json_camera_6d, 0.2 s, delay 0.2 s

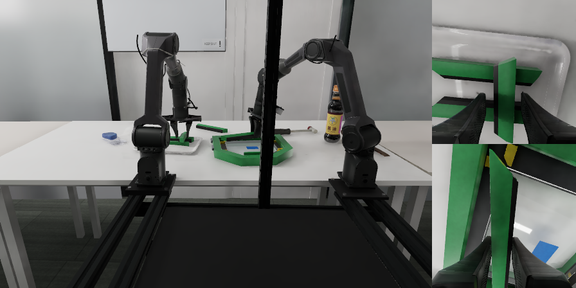R 159 -47 1129, -17 92 35, 34 39 -86, 22. L -141 -41 1177, 2 90 43, 100 1 -5, 38. Camera 386, -1 -95 -32
{"right": {"position": [0.159, -0.047, 1.129], "rotation": [0.927, 0.027, 0.375, 0.335, 0.392, -0.857], "gripper": 0.022}, "left": {"position": [-0.141, -0.041, 1.177], "rotation": [0.046, -0.432, 0.901, 0.999, 0.005, -0.048], "gripper": 0.038}}

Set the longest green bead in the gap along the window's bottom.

{"right": {"position": [0.157, -0.047, 1.133], "rotation": [0.927, 0.043, 0.373, 0.323, 0.414, -0.851], "gripper": 0.007}, "left": {"position": [-0.141, -0.042, 1.177], "rotation": [0.046, -0.432, 0.901, 0.999, 0.006, -0.048], "gripper": 0.039}}
